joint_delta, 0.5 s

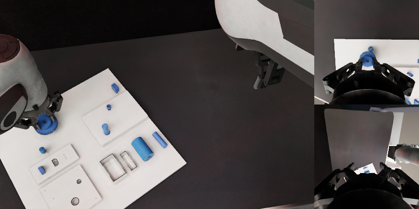R joints 0 -40 0 -152 -1 113 44, 339 -252 316, 2 -1 -100, -100 -3 -2, 85. L joints 23 13 -24 -148 35 164 -104, 460 208 53, 12 6 -99, 42 -91 -1, 31. Camera 1 -6 797, 51 -10 -85, -20 -98 0

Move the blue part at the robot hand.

L497505505504508504495469
